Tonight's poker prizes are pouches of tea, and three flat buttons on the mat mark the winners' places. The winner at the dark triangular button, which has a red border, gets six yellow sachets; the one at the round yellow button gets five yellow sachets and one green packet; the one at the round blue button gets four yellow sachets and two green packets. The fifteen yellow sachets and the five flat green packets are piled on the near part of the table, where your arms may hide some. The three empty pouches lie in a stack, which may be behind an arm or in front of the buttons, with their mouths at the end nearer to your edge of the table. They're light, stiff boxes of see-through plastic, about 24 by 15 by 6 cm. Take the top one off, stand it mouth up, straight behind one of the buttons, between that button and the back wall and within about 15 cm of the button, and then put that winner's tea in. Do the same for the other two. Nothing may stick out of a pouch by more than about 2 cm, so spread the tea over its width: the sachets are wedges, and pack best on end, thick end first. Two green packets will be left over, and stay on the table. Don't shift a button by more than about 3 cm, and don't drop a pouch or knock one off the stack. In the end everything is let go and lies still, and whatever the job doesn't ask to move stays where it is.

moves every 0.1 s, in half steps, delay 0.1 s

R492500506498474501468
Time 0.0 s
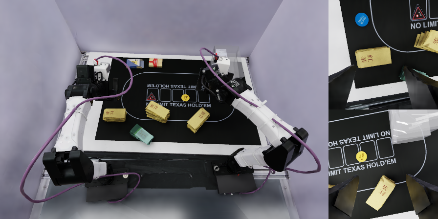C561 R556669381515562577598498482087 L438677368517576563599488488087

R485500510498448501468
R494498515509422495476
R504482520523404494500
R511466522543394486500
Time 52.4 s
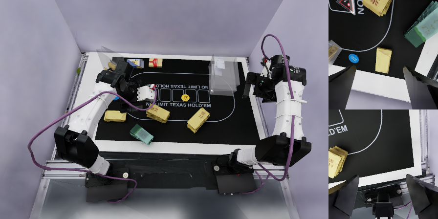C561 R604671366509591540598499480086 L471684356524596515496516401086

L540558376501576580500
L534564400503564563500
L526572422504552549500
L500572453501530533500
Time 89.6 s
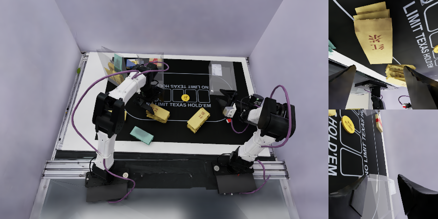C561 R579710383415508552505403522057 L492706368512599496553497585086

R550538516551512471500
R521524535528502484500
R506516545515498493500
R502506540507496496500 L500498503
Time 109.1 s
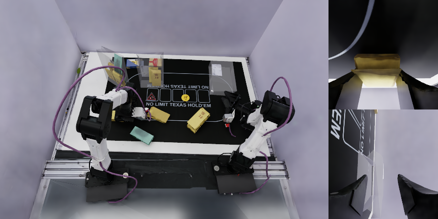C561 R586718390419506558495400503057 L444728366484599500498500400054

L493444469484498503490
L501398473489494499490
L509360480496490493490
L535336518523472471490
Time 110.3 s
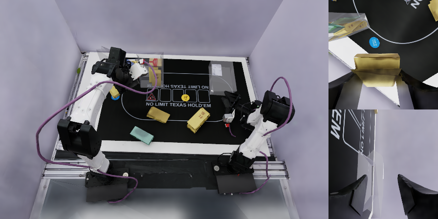C561 R586718390419506558495400503057 L457670384518581556562535429054

L571302615592426416490
L567298613595424417490
L562294610596422415490
L566312617590428421490
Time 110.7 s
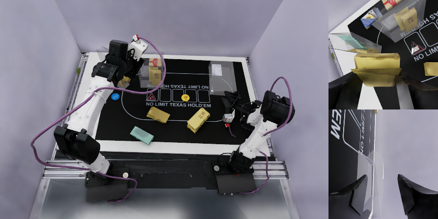C561 R586718390419506558495400503057 L467650395517550585589529466054

L569330625584436423490
L564400634561458445490
L554478632534478466490
L535522611516488482490
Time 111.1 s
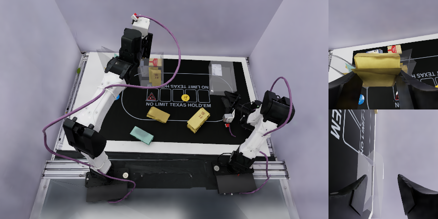C561 R586718390419506558495400503057 L478636409506521598599510492054

L524524592511492488490
L511494561515494490490
L501470538520494489490
L495458525520494489490
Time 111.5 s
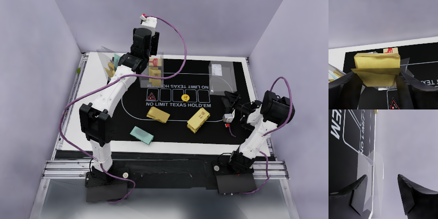C561 R586718390419506558495400503057 L482644418505525597599510492054

L493458524520494489490
L495460522520494489490
L494464521518494490490
L495470519516494492490
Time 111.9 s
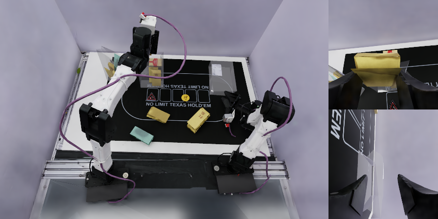C561 R586718390419506558495400503057 L481642419505521598599508493054

L498478517513496494490
L503486513509498495490
L505494509
L504498505
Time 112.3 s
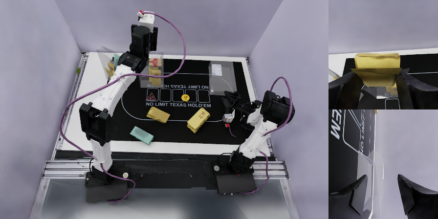C561 R586718390419506558495400503057 L481639421503516599600506496054

hold
hold
hold
L500504497
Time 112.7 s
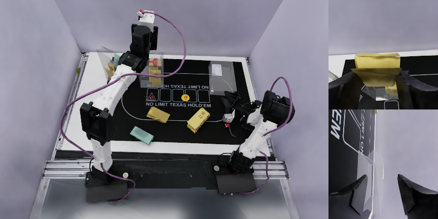C561 R586718390419506558495400503057 L481639421503515599600505496054

L500504497
L500504497
L500504497
L500504497
L500504497
L500504497
L500504497
L500504497
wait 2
L501510502503502500490
L503516503509502498490
L503540503509502498490
L501546502510502497490
L496530498512502495490
L492510499516502494490
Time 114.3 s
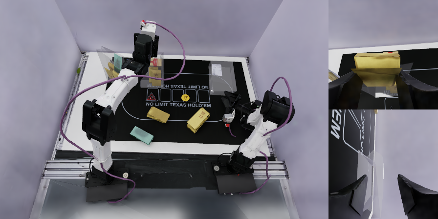C561 R586718390419506558495400503057 L481656422503521598600508495054

L484494503518502493490
L477490506518502493490
L475488505515502496490
L477490503510500497490
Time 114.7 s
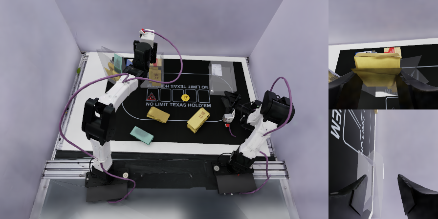C561 R586718390419506558495400503057 L478663423502520598600507496054

L489478499510502497522
L497468497510502497521
L502466496510504497519
L501468494510504497500
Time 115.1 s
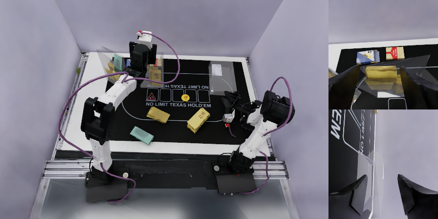C561 R586718390419506558495400503057 L477664424502520598600507497074

L501468494509504498500
L501470494509502498500
L499468496509502498500
L492462475499502498500
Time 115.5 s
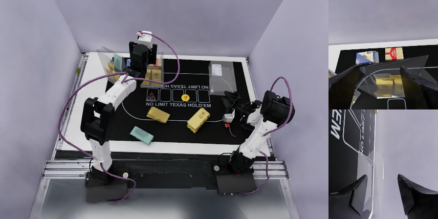C561 R586718390419506558495400503057 L477663423503518598600506496074

L490464456487502500500
L495480419464504488500
L503498391446504475500
L519542375425500456513
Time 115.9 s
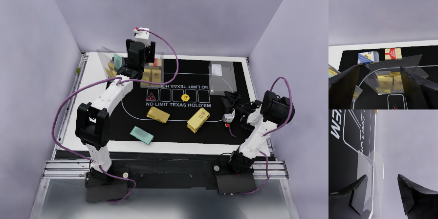C561 R586718390419506558495400503057 L475655415505523597600501494074

L532582370409494443513
L541624370397484438510
L544652371387476438500
L542656372383464443500
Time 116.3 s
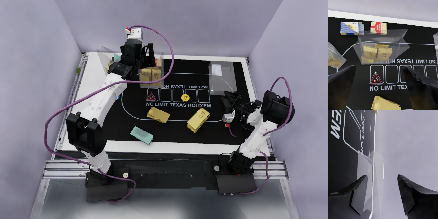C561 R586718390419506558495400503057 L478660400514552584596472501086

L543650376384456448500
L543652382383448456500
L540652382384442463500
L539642384386436472500
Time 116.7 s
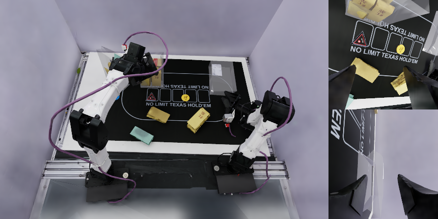C561 R586718390419506558495400503057 L482676387517581556583457536086

L542632385388432478500
L543628392395430486500
L542628400400428492500
L532632419418440498500
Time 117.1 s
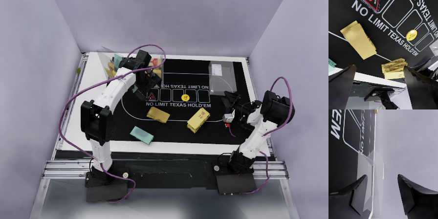C561 R586718390419506558495400503057 L488692376517596523562472574086

L525638436434454502500
L508632441450472508500
L499620452461484512500
L499586464472492510500
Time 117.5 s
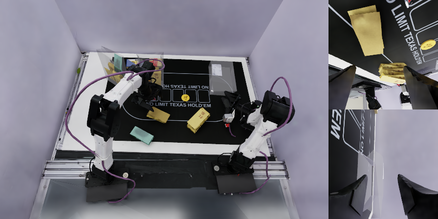C561 R586718390419506558495400503057 L491707370516599505547488587086

L499560470479496509500
L500542472481498508500
L499538470479500509500
L497536468479500509500
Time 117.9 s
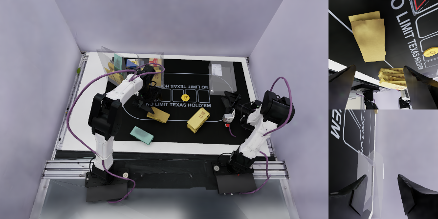C561 R586718390419506558495400503057 L491709371516599505546489588086

L496536467479500509500
L497534468479500509500
L494522474484500508500
L492510481489498506500
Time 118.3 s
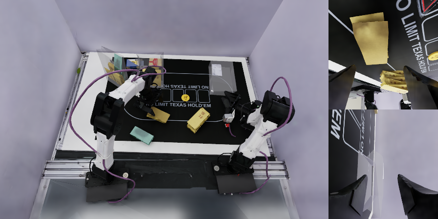C561 R586718390419506558495400503057 L491714368513599498547496588086

L494498489
L496492498
L498494501
L500494503
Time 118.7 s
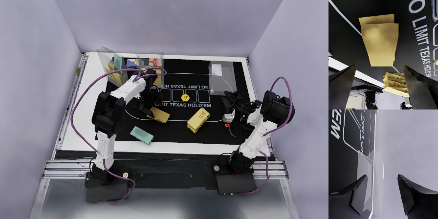C561 R586718390419506558495400503057 L491715367512599495546499589086

L499494506
L499494506
L501494504
L501494504
L501494504
L501494504
L501494504
L501494504
L501494504
L501494504
L501494504
L501494504
L508508509505500496500
L513524515506500495500
L515548511503500495500
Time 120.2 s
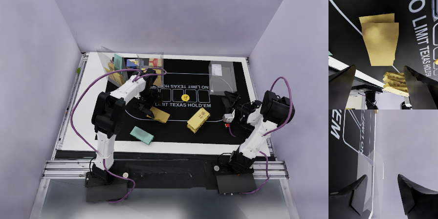C561 R586718390419506558495400503057 L491714368512599497546497589086

L513570503
L510580490494498499500
L509580485492498499500
L507574484488498502500
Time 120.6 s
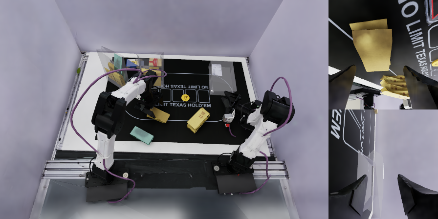C561 R586718390419506558495400503057 L492719369514599500545493589086

L505574481486500501500
L501566479484500503500
L499558477484500503500
L499548477486500501500
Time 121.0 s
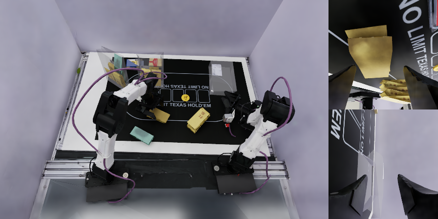C561 R586718390419506558495400503057 L493723369514599500545494589086

L501544479486500501500
L499544477486500501500
L499544477487500503500
L498542478488500502500
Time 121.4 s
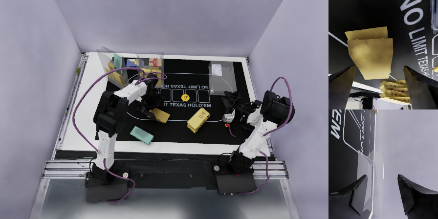C561 R586718390419506558495400503057 L493725368514599498545495589086

L499528486491500502500
L502510496
L503496503
L502492506
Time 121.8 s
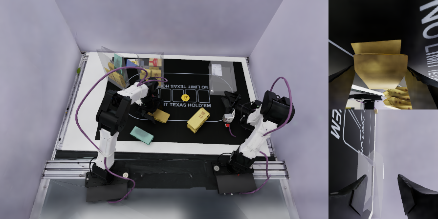C561 R586718390419506558495400503057 L493729366513599494545500589086

L502492506
L502492506
L502492506
L502492506
L501494504
L501496502
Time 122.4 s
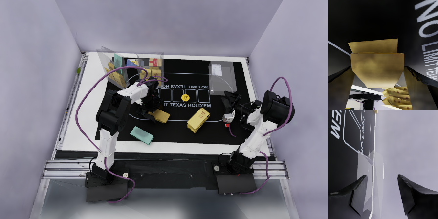C561 R586718390419506558495400503057 L493729367514599495545499589086

hold
hold
L499498498500500500460
L497498500500500500460
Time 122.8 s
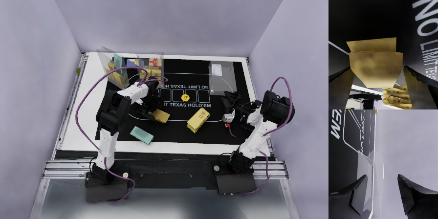C561 R586718390419506558495400503057 L493729367514599495545498589077

L497498500500500500460
L497498500500500500482
L497498500500500500483
L497498500500500500483
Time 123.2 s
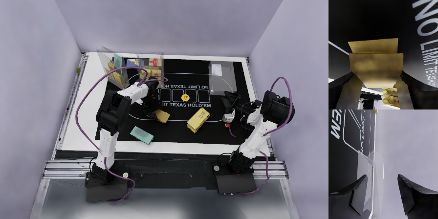C561 R586718390419506558495400503057 L493729367514599495545499589053

L491472486494500502490
L486446473489500506490
L486398483495506507490
L489358496505512503490
L487326537540532501490
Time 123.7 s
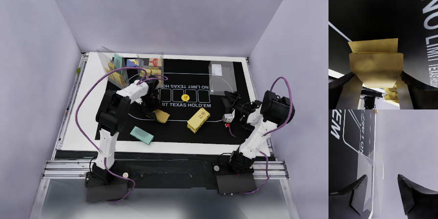C561 R586718390419506558495400503057 L493720366512599491545502589053

L480316563568554501490
L470328577589566510490
L468340586599572517490
L464352592603570527490
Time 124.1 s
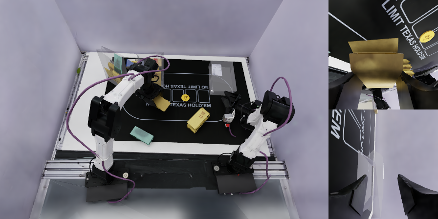C561 R586718390419506558495400503057 L491694374515597521565474572053

L467350605609566532490
L468338615614558541490
L467326618619552544490
L465314617621540553490
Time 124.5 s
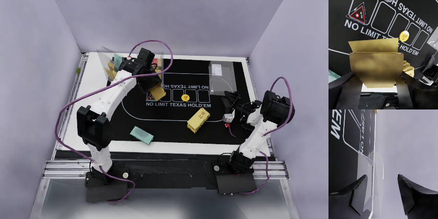C561 R586718390419506558495400503057 L487675385516580558585459534053

L463304616624532556490
L460300611622518563490
L460296608620508564490
L469318616611498562490
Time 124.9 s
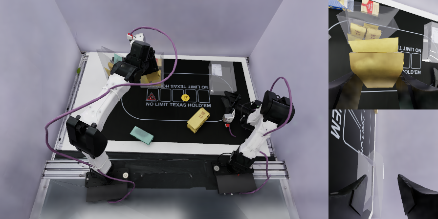C561 R586718390419506558495400503057 L483652397512546588596473501053

L477338623601490557490
L498408621569490539490
L520480621539494525490
L525516606519496513490
